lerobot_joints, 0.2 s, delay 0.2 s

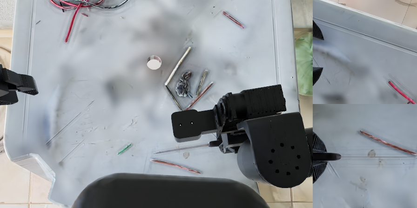R joints -57 -49 99 -146 48 89 104, 220 -158 56, -16 -2 -99, 98 15 -16, 14. L joints -7 87 -20 -125 158 35 57, 315 265 108, 10 -29 -95, 29 -91 31, 41. Camera 138 10 851, 20 -2 -98, -1 -100 2
{"right_j1.pos": -57.5, "right_j2.pos": -48.9, "right_j3.pos": 98.6, "right_j4.pos": -145.8, "right_j5.pos": 47.7, "right_j6.pos": 89.3, "right_j7.pos": 103.7, "right_grip.pos": 15, "left_j1.pos": -7.0, "left_j2.pos": 87.4, "left_j3.pos": -19.8, "left_j4.pos": -124.7, "left_j5.pos": 158.4, "left_j6.pos": 35.0, "left_j7.pos": 57.0, "left_grip.pos": 44}

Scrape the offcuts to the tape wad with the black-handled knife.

{"right_j1.pos": -40.2, "right_j2.pos": -56.4, "right_j3.pos": 75.6, "right_j4.pos": -148.6, "right_j5.pos": 35.4, "right_j6.pos": 77.8, "right_j7.pos": 94.1, "right_grip.pos": 0, "left_j1.pos": -7.0, "left_j2.pos": 87.4, "left_j3.pos": -19.8, "left_j4.pos": -124.7, "left_j5.pos": 158.4, "left_j6.pos": 35.0, "left_j7.pos": 57.0, "left_grip.pos": 45}
